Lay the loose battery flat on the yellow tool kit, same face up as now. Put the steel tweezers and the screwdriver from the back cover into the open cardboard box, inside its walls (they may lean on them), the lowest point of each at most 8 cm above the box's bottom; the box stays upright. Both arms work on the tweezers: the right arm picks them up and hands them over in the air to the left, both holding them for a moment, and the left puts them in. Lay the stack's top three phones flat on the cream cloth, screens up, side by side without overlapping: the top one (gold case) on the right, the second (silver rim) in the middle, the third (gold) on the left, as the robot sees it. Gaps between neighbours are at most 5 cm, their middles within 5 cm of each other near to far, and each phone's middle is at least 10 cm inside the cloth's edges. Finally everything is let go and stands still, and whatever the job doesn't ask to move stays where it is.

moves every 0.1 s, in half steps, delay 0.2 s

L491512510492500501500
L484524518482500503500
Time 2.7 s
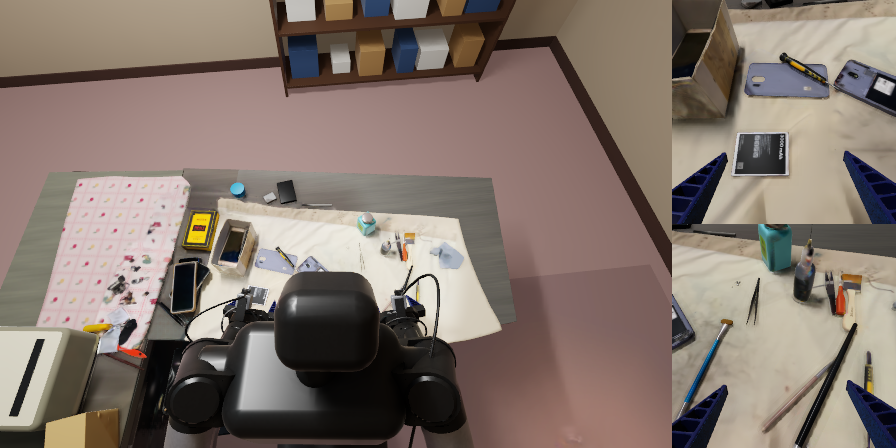C565 R545786315488560579599498517104e562720199 L437787318514560579598501482104e419722202

L479524526480502504493
L481520527482502503493
L482518523484502504500
L488516518488500503500e468522542
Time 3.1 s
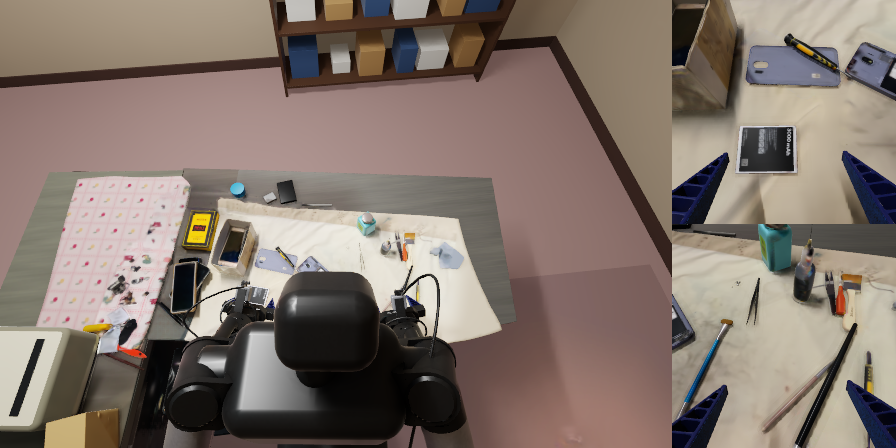C565 R545786315488560579599498517104e562720199 L434792320513570570598500482099e416728208

L488512514492500501500e473514533
L493510509494502500500
L491508508494500502500
L492508508
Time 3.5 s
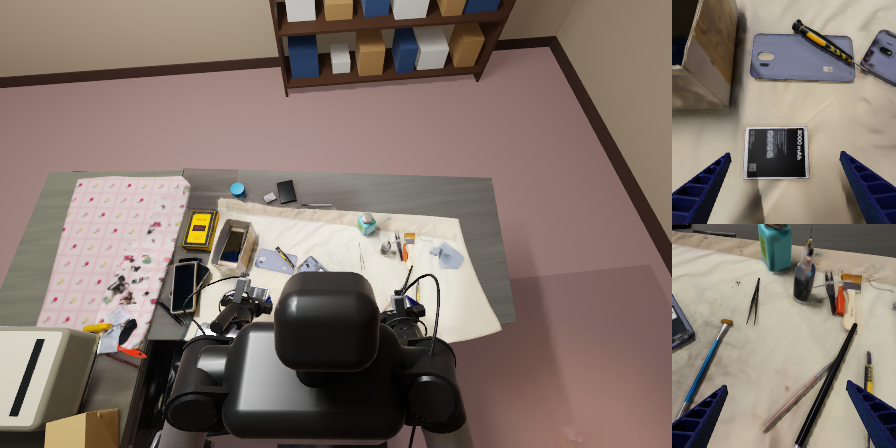C565 R545786315488560579599498517104e562720199 L432795324512576564598500481097e411733216

L495508509496500502500
L494508507
L492506508496500502500
L493506505
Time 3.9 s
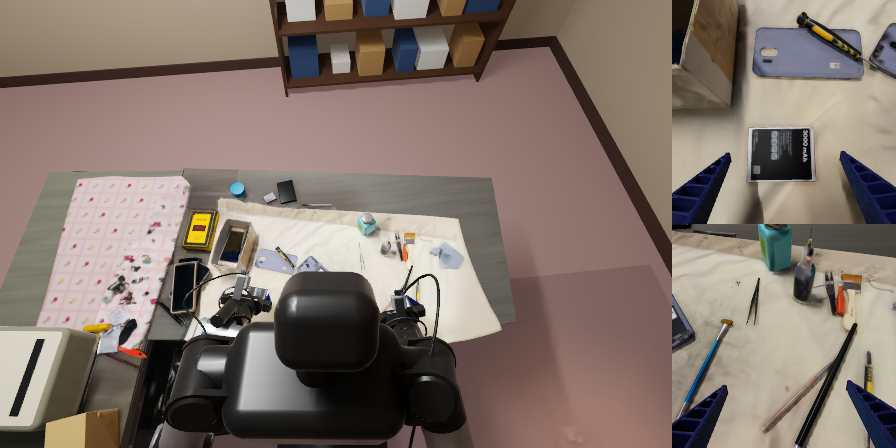C565 R545786315488560579599498517104e562720199 L431797325512578562598500481097e410735219

L497502503
hold
hold
hold
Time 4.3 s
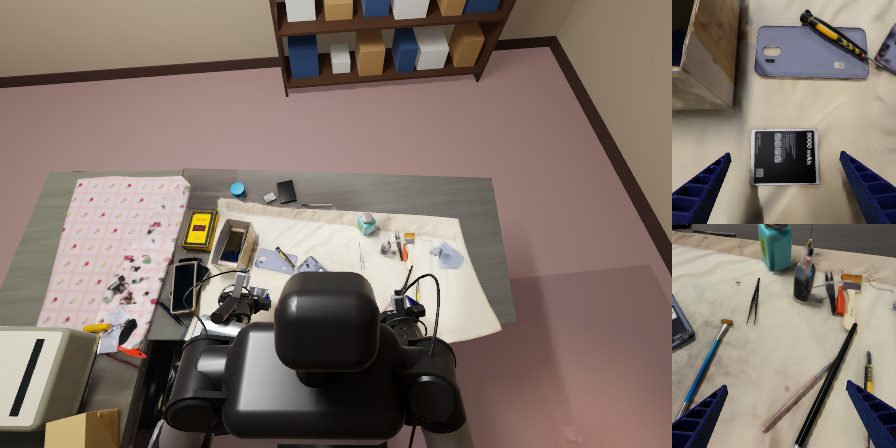C565 R545786315488560579599498517104e562720199 L430798326511579561598500481097e409736221

L498512501
L498526501
L500538500
L502544499
L504538498
L504530498
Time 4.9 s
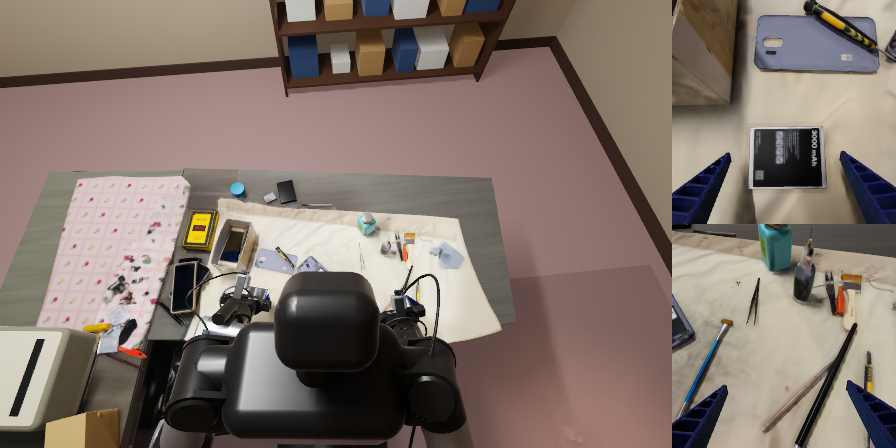C565 R545786315488560579599498517104e562720199 L429803326511579561598501481097e410736221

L503520501
L503514501
L503506501500502500468
L503500501500502500468
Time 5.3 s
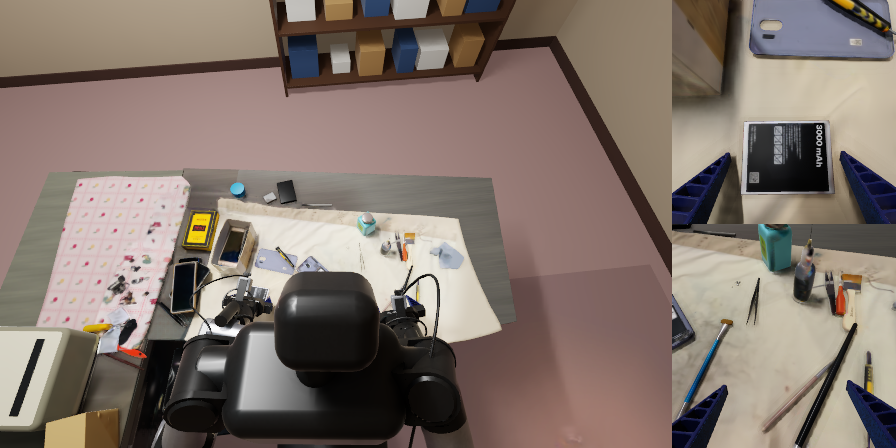C565 R545786315488560579599498517104e562720199 L429809325511579561598501482097e411737222

L503500501500500500481
L503500501500500500487
L503500501500500500486
L503500501500500500486
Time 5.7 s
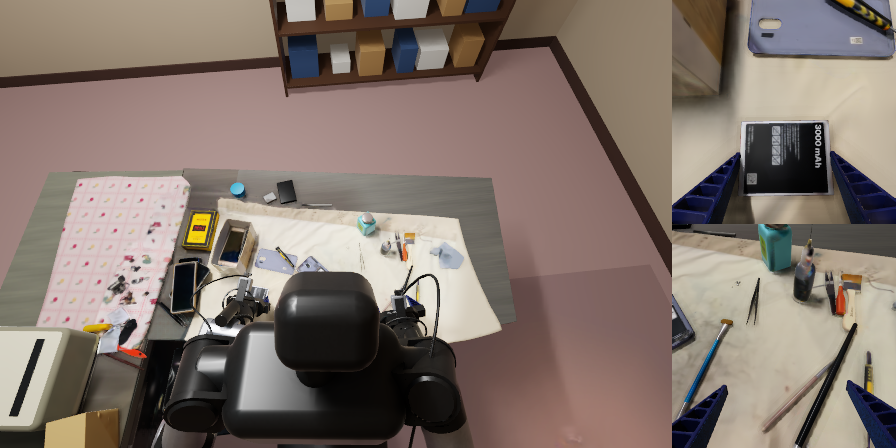C565 R545786315488560579599498517104e562720199 L429809325511579560598501481079e411737222

L500488500
L500478500
L498462501
L498454501
L499460503
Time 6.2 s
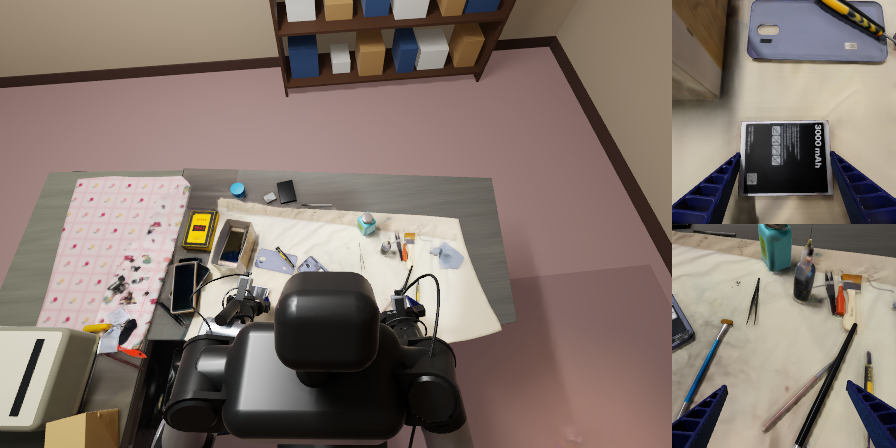C565 R545786315488560579599498517104e562720199 L430806325511579560598500481079e410737222

L498470501
L497486499
L496494502
L497500499
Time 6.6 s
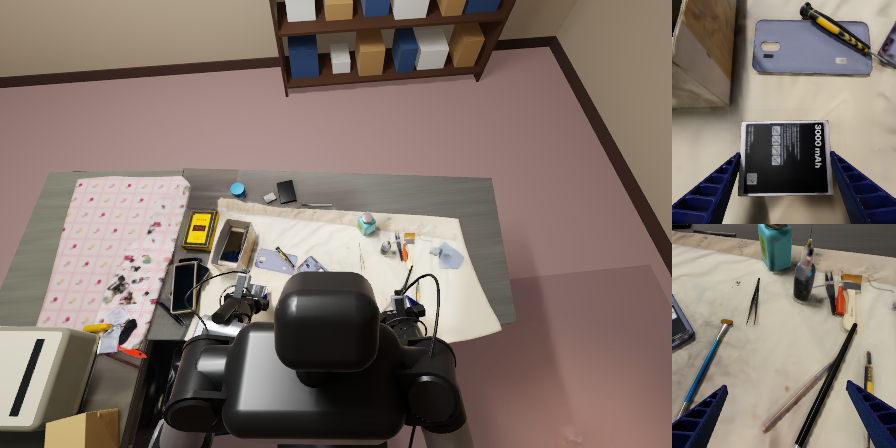C565 R545786315488560579599498517104e562720199 L430800326511579560598500481079e409736221

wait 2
L489486500
L480472498
L464458502
L456452503500496500490
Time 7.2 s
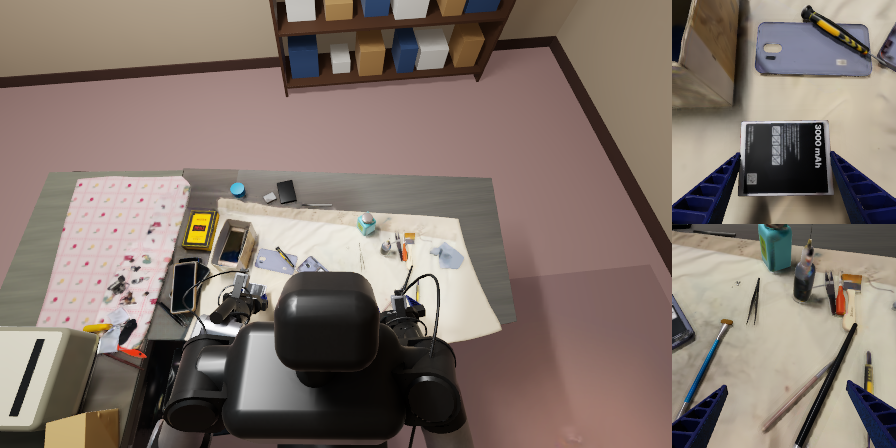C565 R545786315488560579599498517104e562720199 L429798325511579560598500481079e408735221

L449452513
L449456517
L446460527501498502490
L446462532
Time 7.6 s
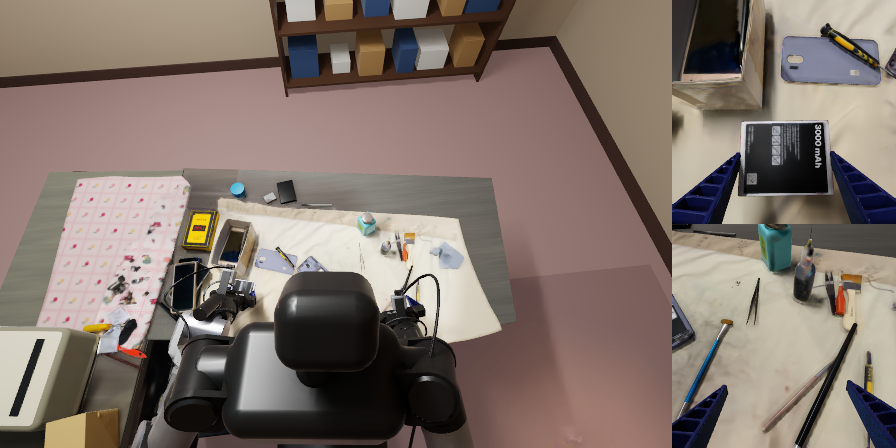C565 R545786315488560579599498517104e562720199 L420789326511579560598499483079e400731222

L446468536503496501490
L443474539
L446480542
L445484545499496503490
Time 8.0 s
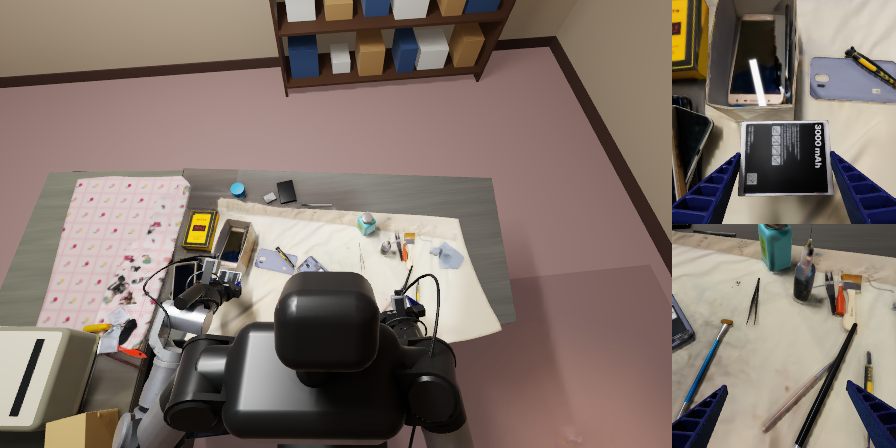C565 R545786315488560579599498517104e562720199 L410782333510579561599500484079e392728228

L447488549
L449490550
L450494552500496500490
L451498553
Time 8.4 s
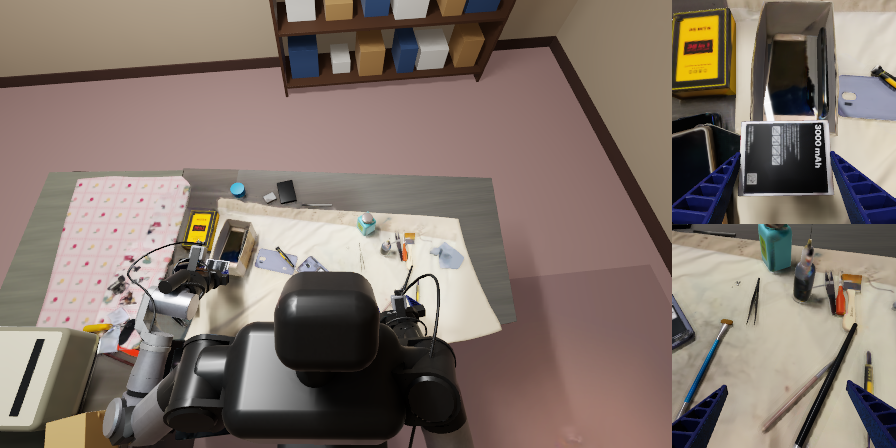C565 R545786315488560579599498517104e562720199 L399779342508579561599500486079e386727237

L456502555
L456504555502496499490
L461508556
L461512556
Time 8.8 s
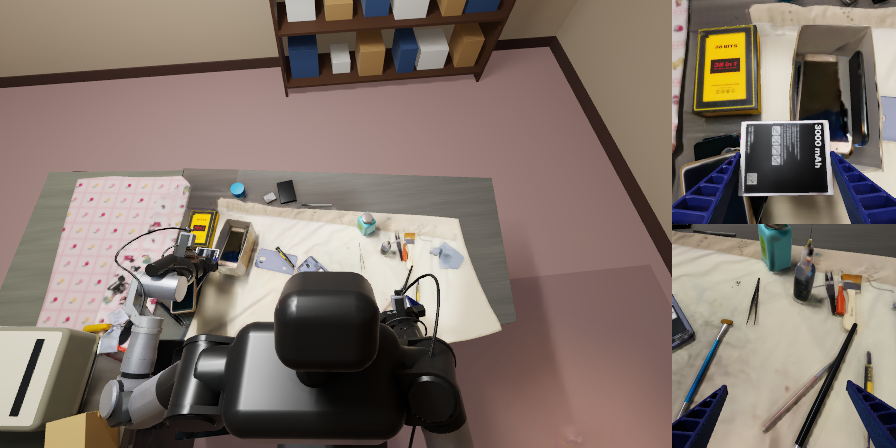C565 R545786315488560579599498517104e562720199 L390779353507579561599500488079e383726247

L463516557500496500490
L465518556
L468522557
L468522559500498500490
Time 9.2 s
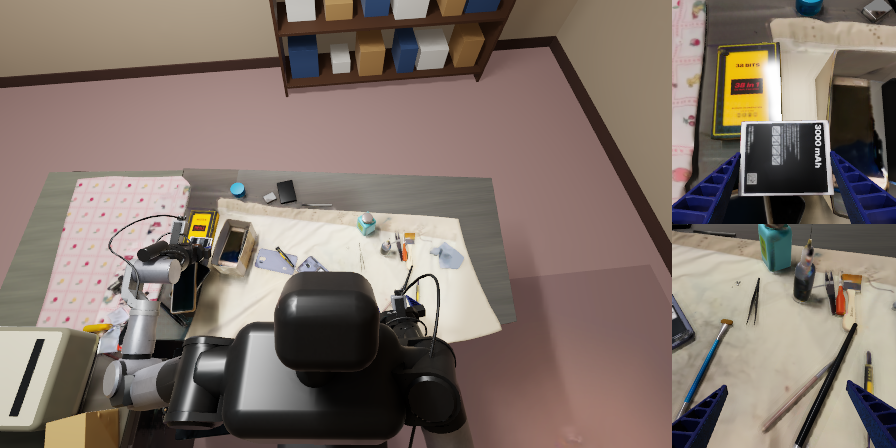C565 R545786315488560579599498517104e562720199 L382781364506579561600500490079e382726258

L472526557500496500490
L476528556
L480534554
L480534556499496498490
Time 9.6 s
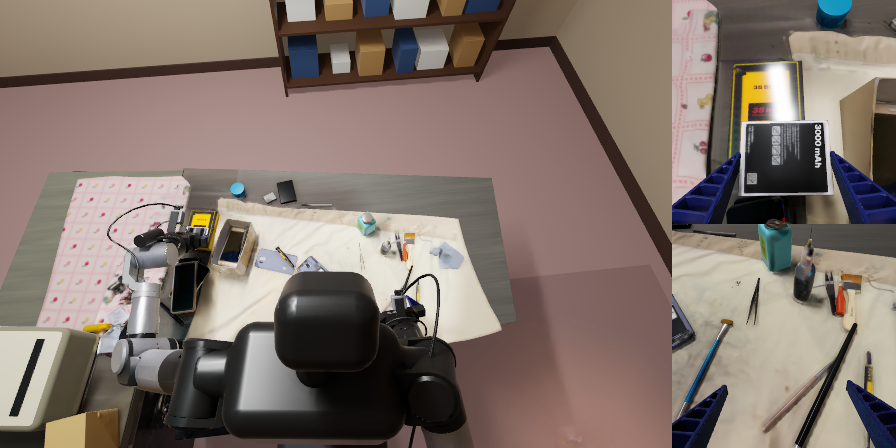C565 R545786315488560579599498517104e562720199 L376786376505578562600500491079e384726270

L486538549
L489542541
L496542521
L500538506
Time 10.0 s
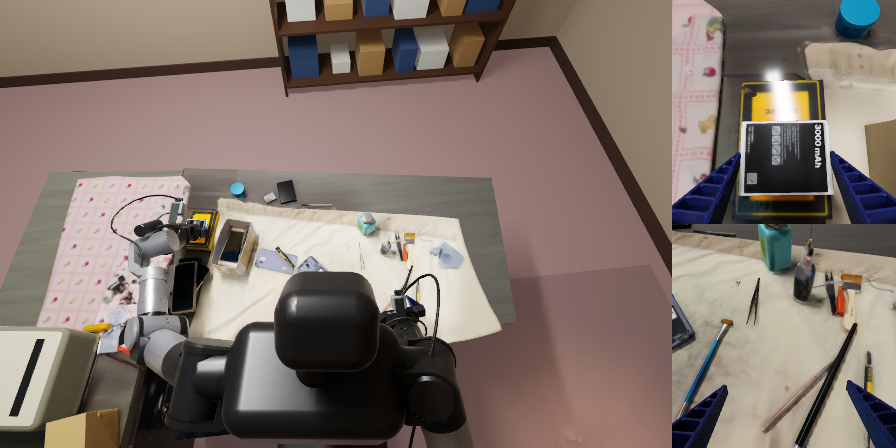C565 R545786315488560579599498517104e562720199 L372793387504578562600500493079e388725283

L502528499
L502518499
L501506502500500500514
L503502503500500500514
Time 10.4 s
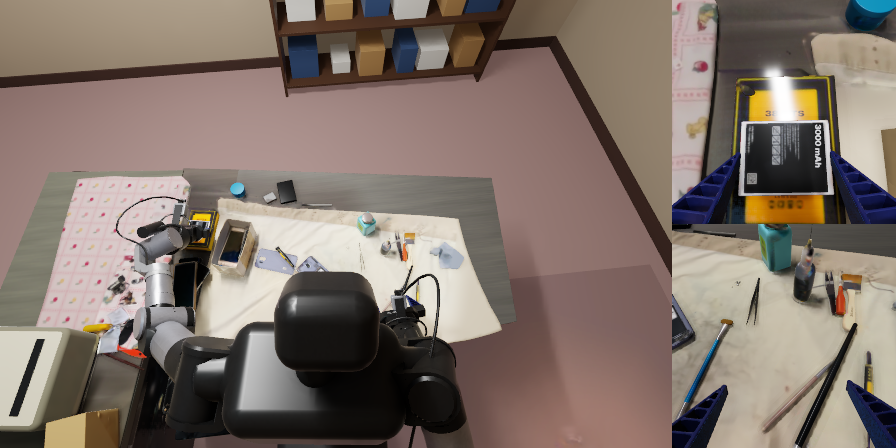C565 R545786315488560579599498517104e562720199 L371800388504579561600500493079e392725288

L503500503500502500510
hold
hold
hold
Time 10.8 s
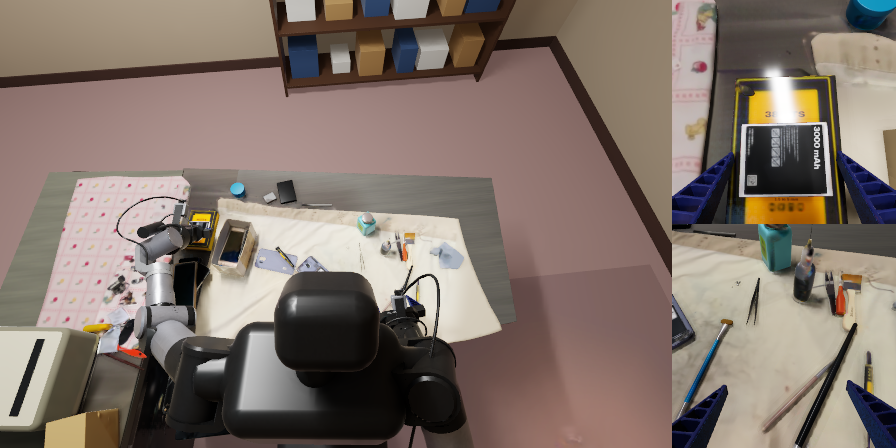C565 R545786315488560579599498517104e562720199 L371800388504579562600500493091e392725288

L502488499
L502476499
L500454496
L503438492
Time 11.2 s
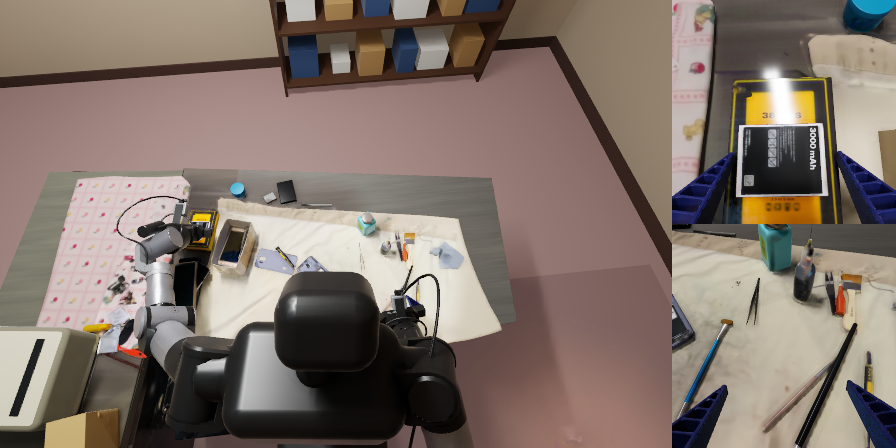C565 R545786315488560579599498517104e562720199 L372799389505579561600499493091e391725288

L511432489
L518438486
L514454487
L508466492
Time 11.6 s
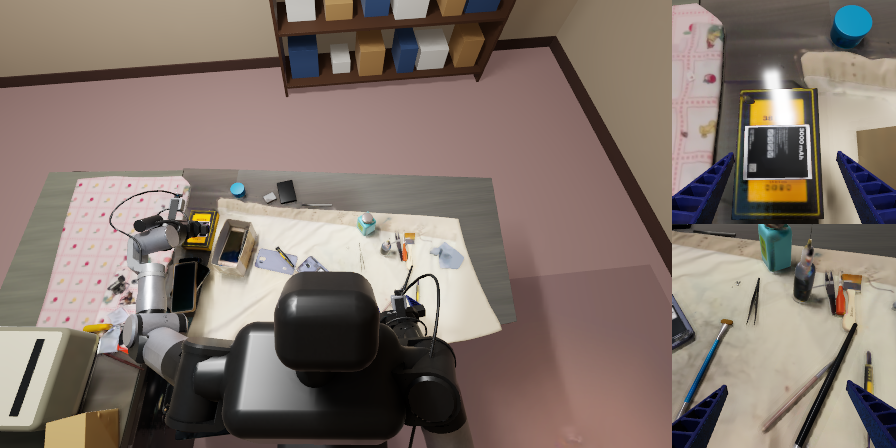C565 R545786315488560579599498517104e562720199 L374787387505579561600499493091e387724283

L502484495
L498496496
L497500497
L497500499
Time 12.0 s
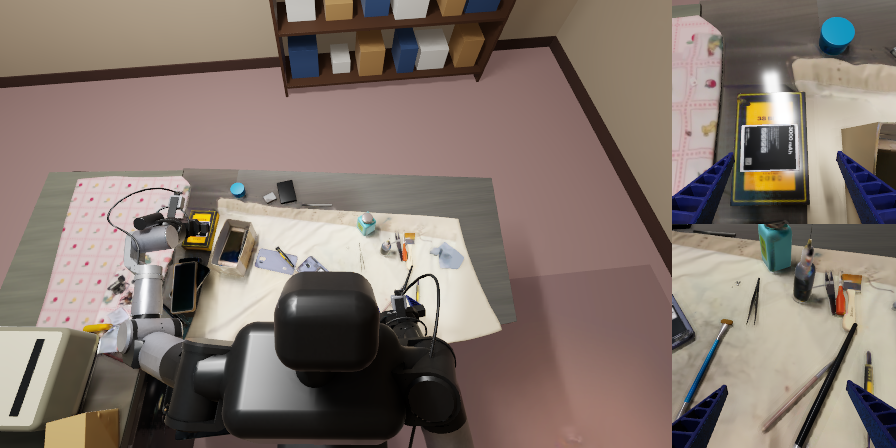C565 R545786315488560579599498517104e562720199 L376782385505579561600500492091e385723280

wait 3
L513498495498494501496
L528498490496490500500
L557498485495488498489
L566496481492486497491
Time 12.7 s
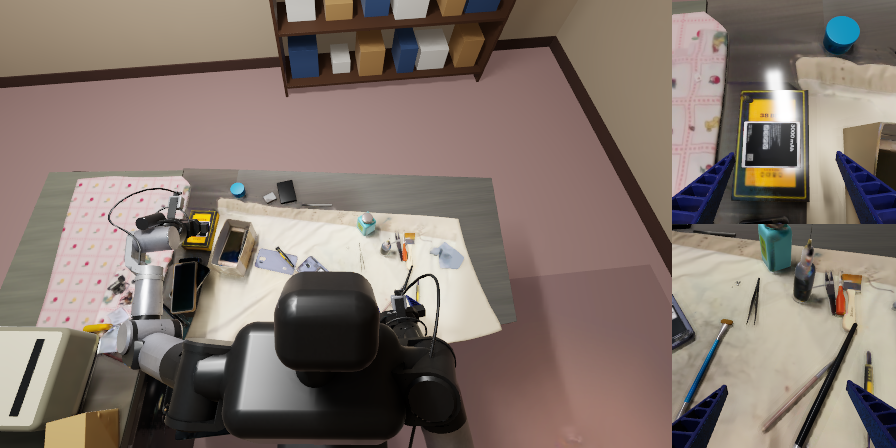C565 R545786315488560579599498517104e562720199 L377781384502579561600500496089e385724279

L574492480492486497488
L570490481492484497492
L575490483492486497488
L574490484492484497491
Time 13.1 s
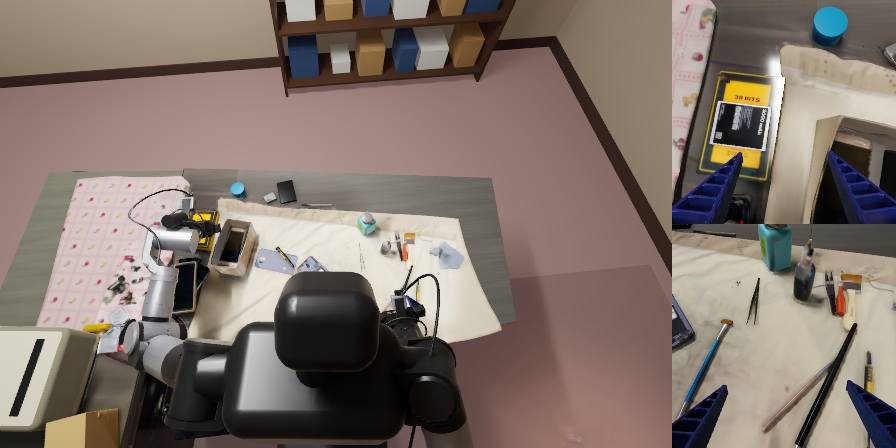C565 R545786315488560579599498517104e562720199 L389780380496583556600498509075e388727279

L574492484494484496487
L573494482495486498491
L573498482492486497488
L573500482492484497491
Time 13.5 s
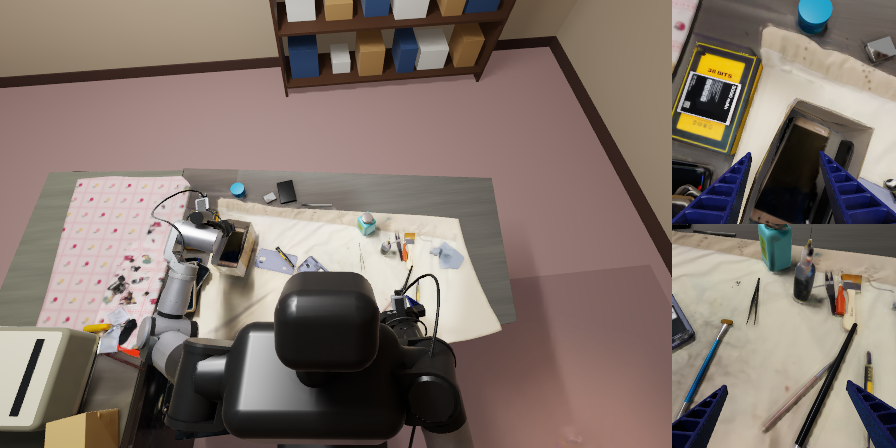C565 R545786315488560579599498517104e562720199 L402779376491586550597497523059e394731282

L573502482492484497488
L575504481492484497491
L571508483492484497490
L573510482492486497494e531500528
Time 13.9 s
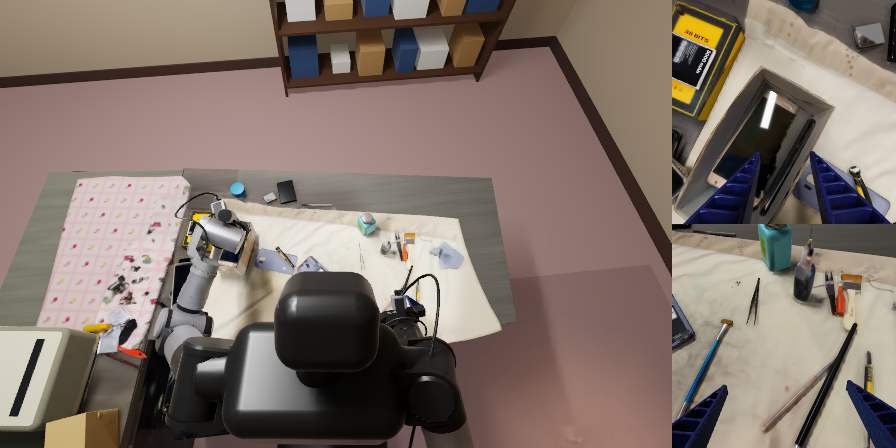C565 R545786315488560579599498517104e562720199 L416779372486589543593497536043e402734287

L570516481492484497500e530498529
L566518481491484499500
L566524481490484498500
L564528482492484497500
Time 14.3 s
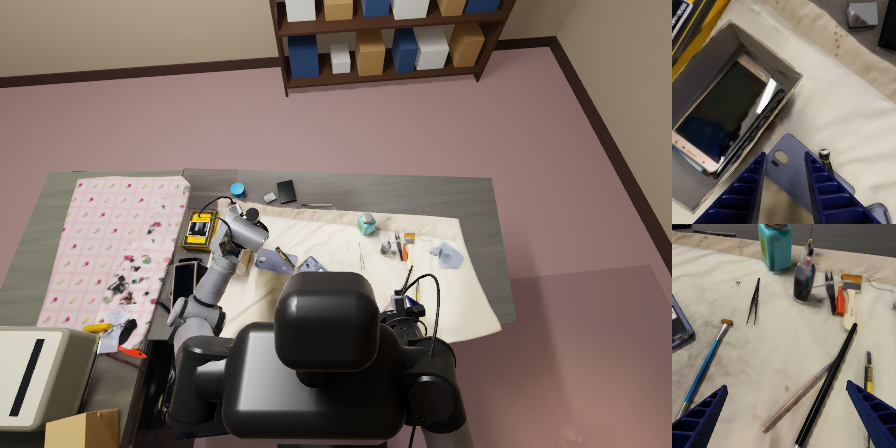C565 R545786315488560579599498517104e562720199 L430782368483592536588497548036e409735292

L559534481490484498500
L556534483490486498500e531498517
L535522490495490498500e511492515
L526518494498496501500
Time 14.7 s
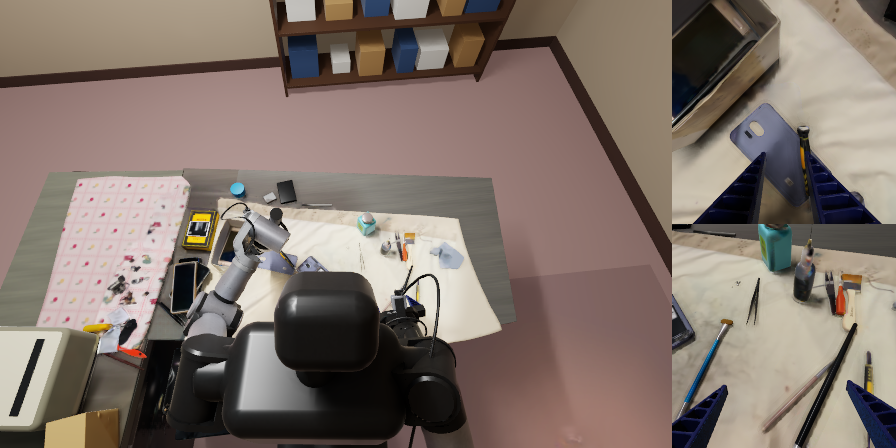C565 R545786315488560579599498517104e562720199 L442788364481594528581499559036e419737295

L524520494498496501500
L529522492497496499500
L522518495e499492509
L518514497e492488512
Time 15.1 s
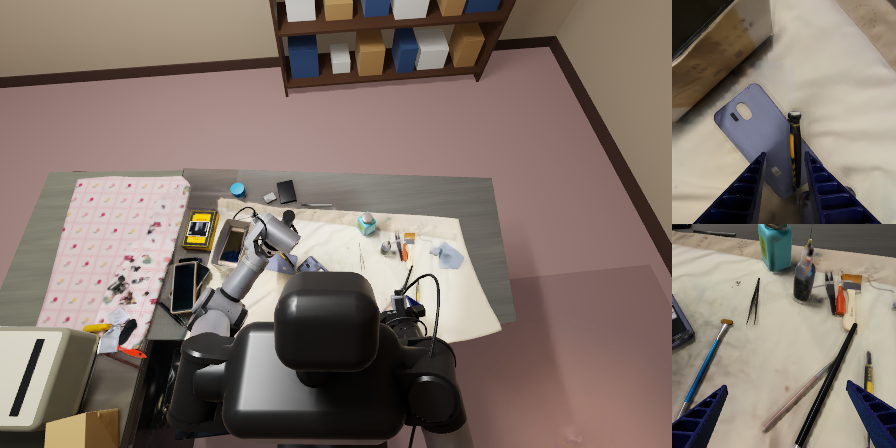C565 R545786315488560579599498517104e562720199 L448792362480595524577500563036e422736297

L508508499
L510508498
L510508498
L512510497e493490509
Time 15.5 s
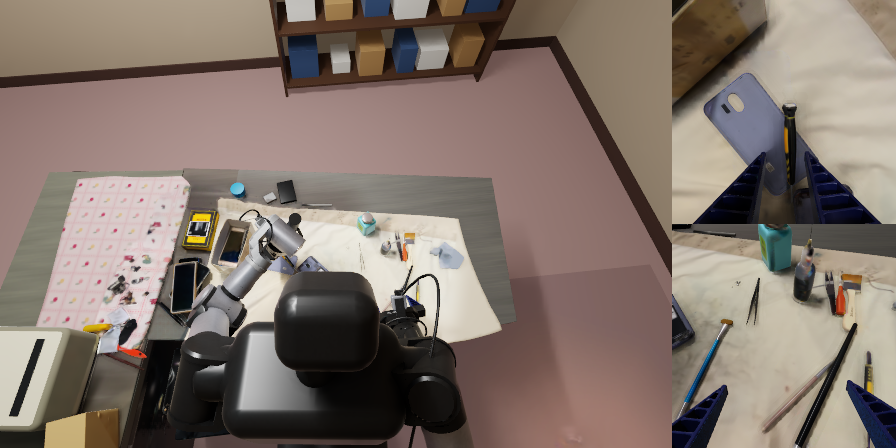C565 R545786315488560579599498517104e562720199 L450794361480595524577500564036e422735298

L512510497e490488513
L504506500
L506506500
L504504500
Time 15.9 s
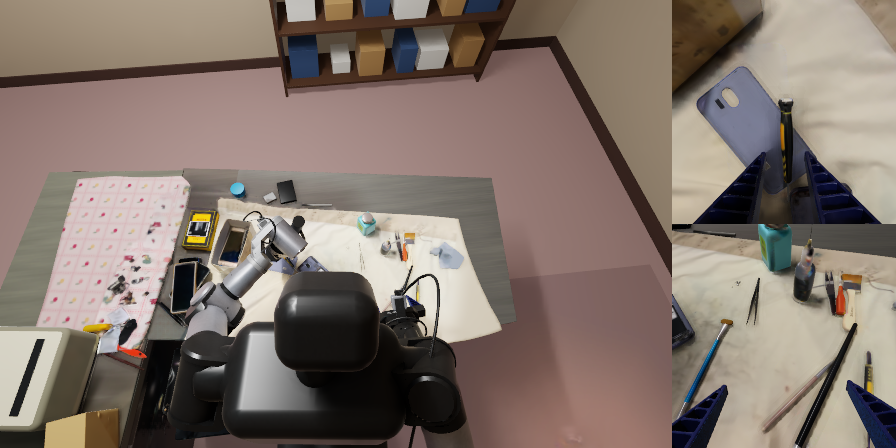C565 R545786315488560579599498517104e562720199 L452796361480595524577500564036e421734299

L504500500
hold
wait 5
L498514501
L497526503
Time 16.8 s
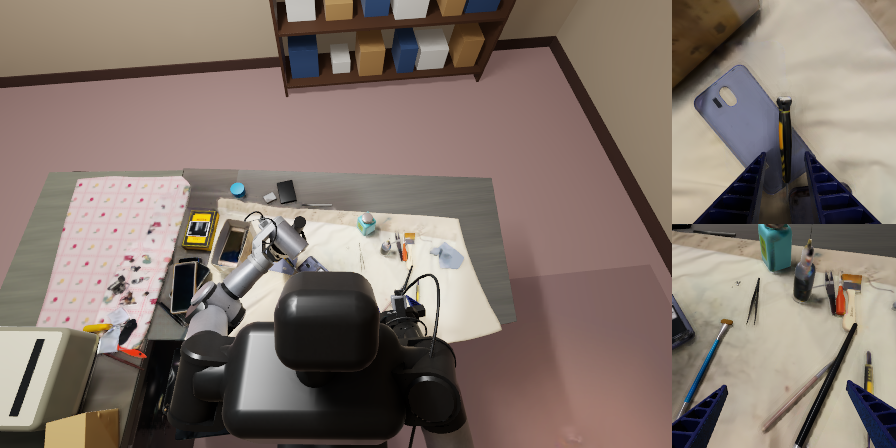C565 R545786315488560579599498517104e562720199 L453797361480595524577500564036e422734299

L496540500
L495546498
L496540495e498498501
L496532495e495496504
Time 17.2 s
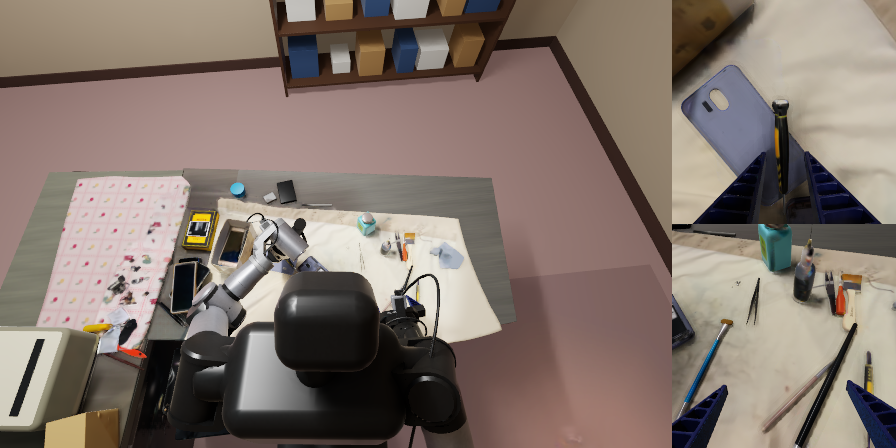C565 R545786315488560579599498517104e562720199 L453802362480595525577499564036e422735299

L494518500
L494514500
L496508500500498500464
L497504499498498501464
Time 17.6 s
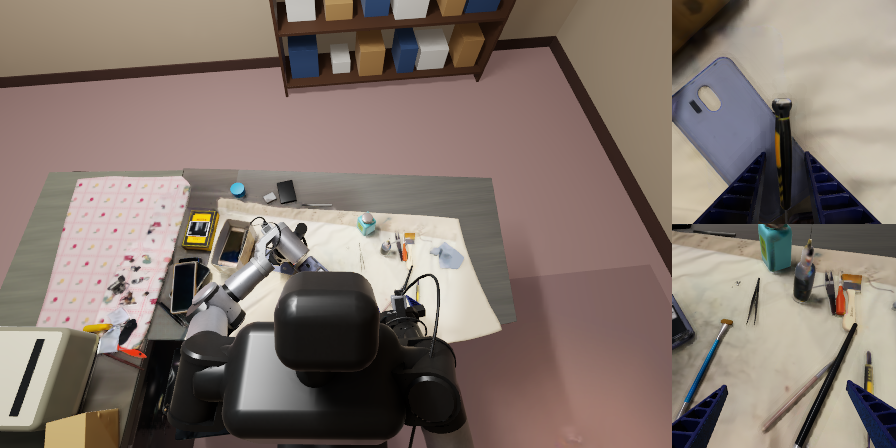C565 R545786315488560579599498517104e562720199 L453808361480595524577500564036e422735299

L497502499498500501480
L497502499500500500487
L497502499500500500487
L497502499500500500487
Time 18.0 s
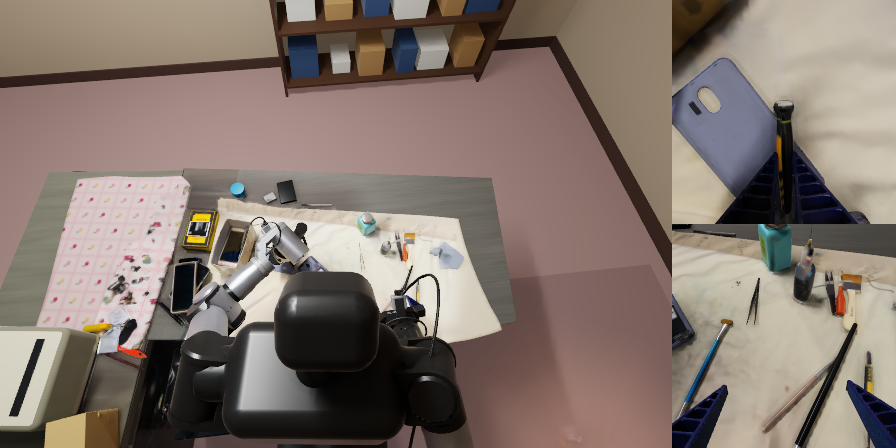C565 R545786315488560579599498517104e562720199 L453808361480595524577500564014e422735299

L497490499
L497478499
L498462501
L502454504
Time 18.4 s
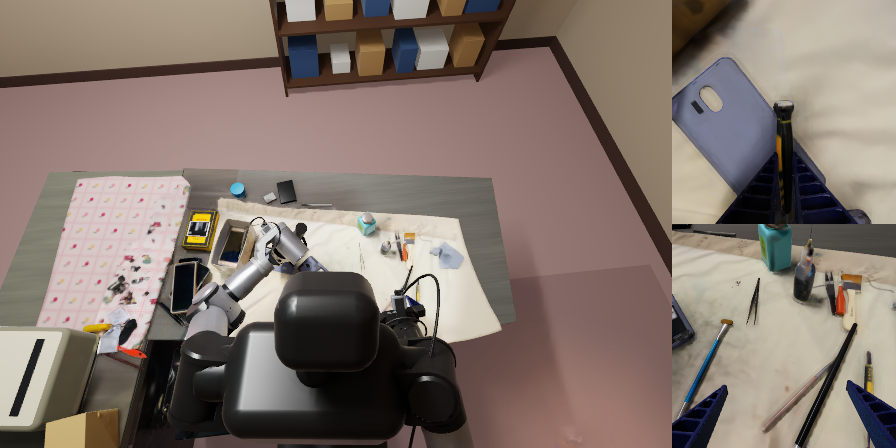C565 R545786315488560579599498517104e562720199 L452807361480595524577500564014e422735299

L502458506
L502468504e487482516
L499484503e488486514
L497492503
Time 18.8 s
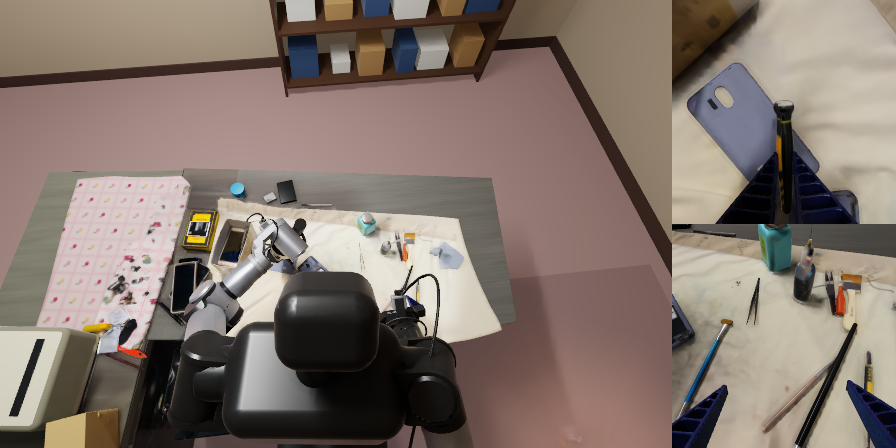C565 R545786315488560579599498517104e562720199 L453800361480595523577500564014e420733300

hold
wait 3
L491486504500508500490
L481474506500516500490
L466458512500522500490
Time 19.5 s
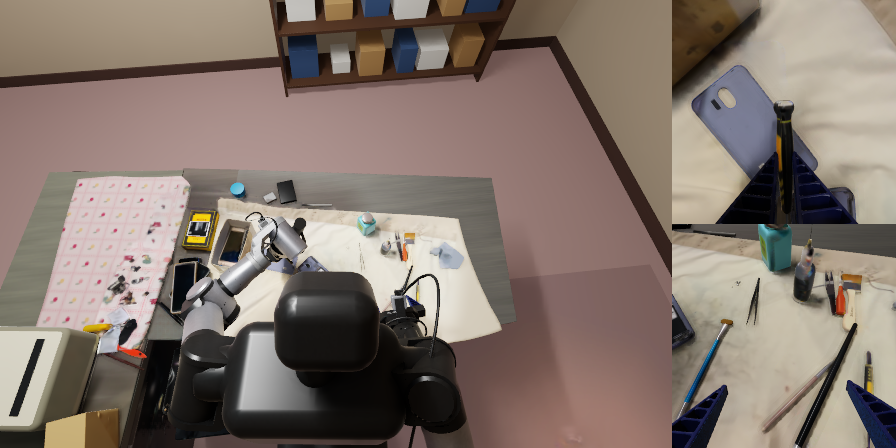C565 R545786315488560579599498517104e562720199 L452798361480595524578500563014e418731301

L459450511500530500490
L452450514502532499490e430456504
L452454514502530499490e429450502
L446456516503532501490
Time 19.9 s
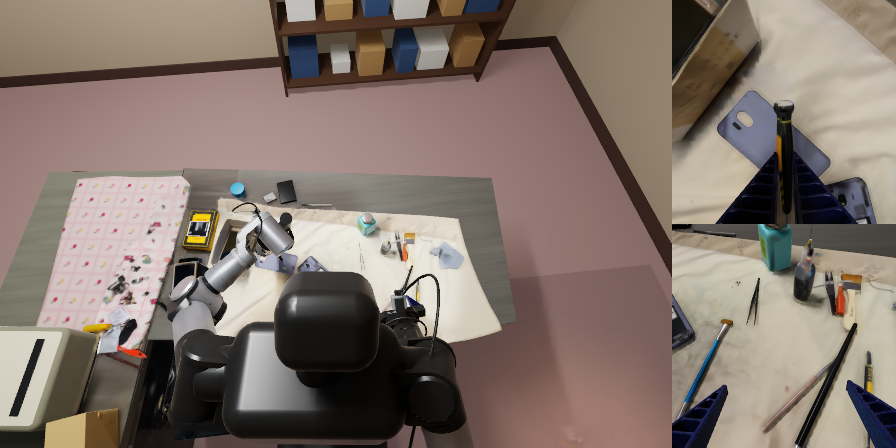C565 R545786315488560579599498517104e562720199 L445790363485595527588500547014e409727301

L448460516502534499490
L442466516500530500490
L440470517500530500490
L435478517502530499490
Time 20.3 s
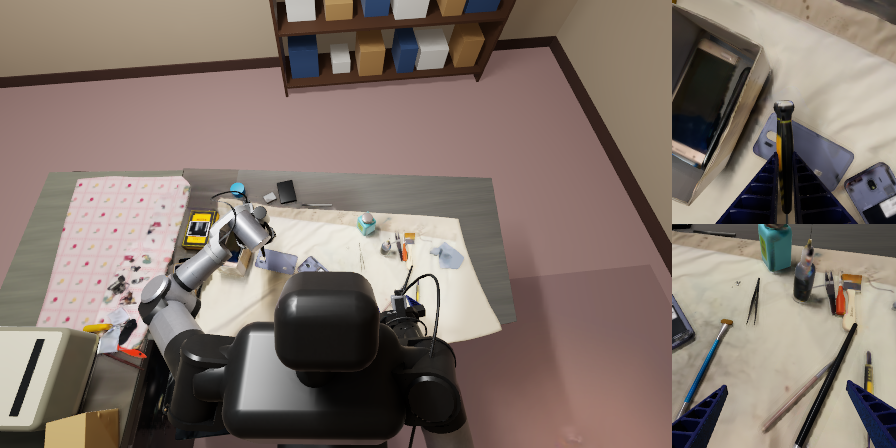C565 R545786315488560579599498517104e562720199 L434781365492595530597500524014e396718300

L431482516502530499490
L431490516500530500490
L432496518500530500490
L431510516500524500490
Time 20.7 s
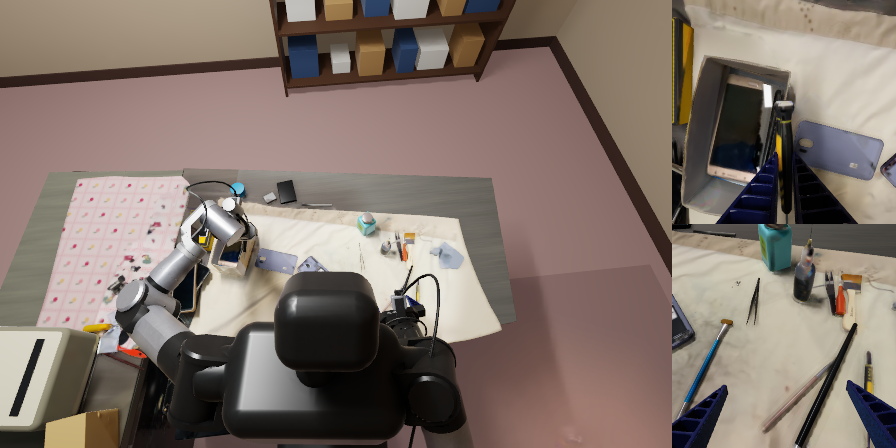C565 R545786315488560579599498517104e562720199 L421777369500595531600500500014e387711296

L431520516500520500490
L452538510500510500490
L472552505
L493562499
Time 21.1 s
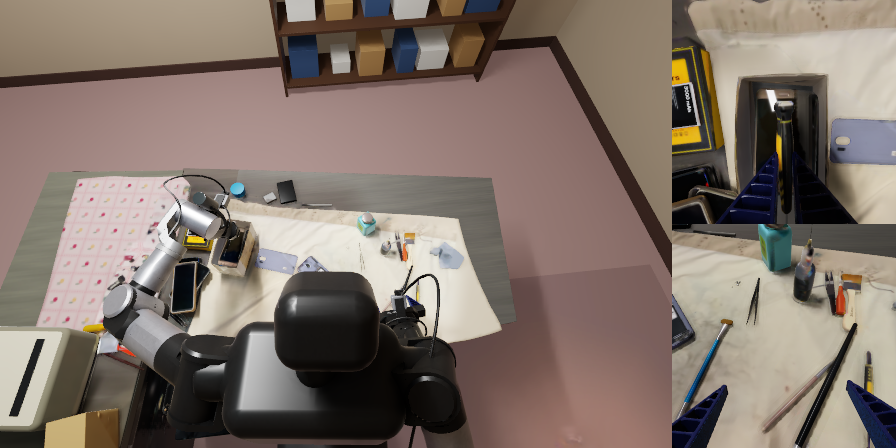C565 R545786315488560579599498517104e562720199 L408779372505595530598500482014e383708293

L497564499
L499554498
L498544496
L499528498
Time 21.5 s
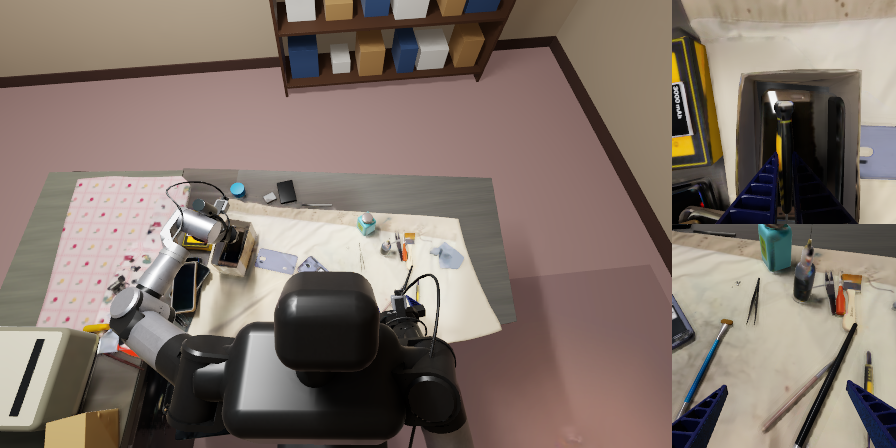C565 R545786315488560579599498517104e562720199 L406790373505595531598500482014e384712292

L501520497
L500510500500500500514
L500506500500500500511
L500502500500500500508
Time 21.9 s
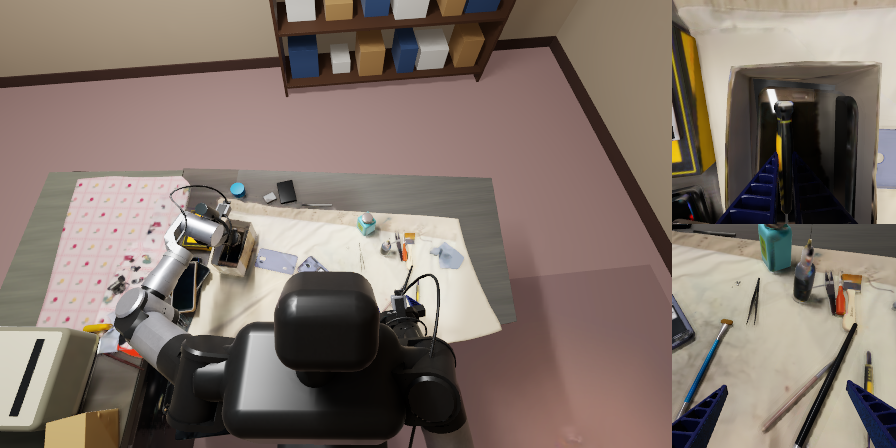C565 R545786315488560579599498517104e562720199 L406795372505595531598500482015e386715292

hold
hold
hold
L502490499
